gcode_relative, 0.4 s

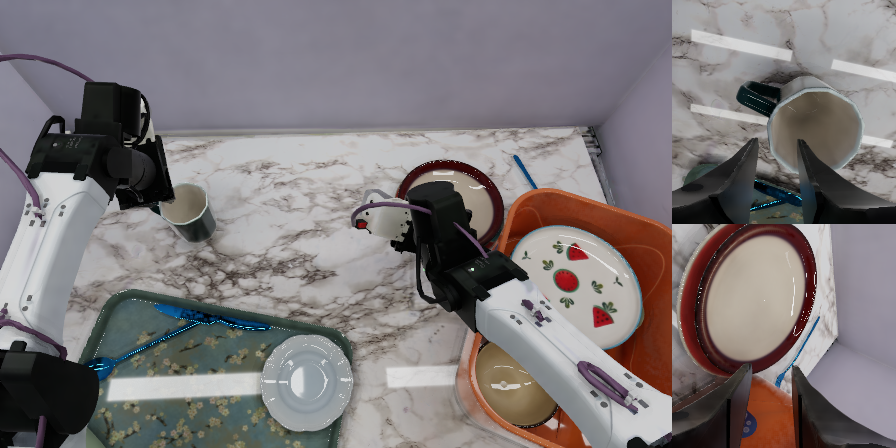R 491 -181 138, 76 -2 -65, 62 -26 74, 31. L 538 291 143, 49 11 -86, 24 -97 1, 31. Camera 159 -2 772, 45 -1 -89, -1 -100 0

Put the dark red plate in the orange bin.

T1 G91 G1 X2.2 Y-0.1 Z-10.9 A-0.3 B0.7 C0.0 S31.1
T2 G91 G1 X0.0 Y0.0 Z0.0 A0.0 B0.0 C0.0 S30.1
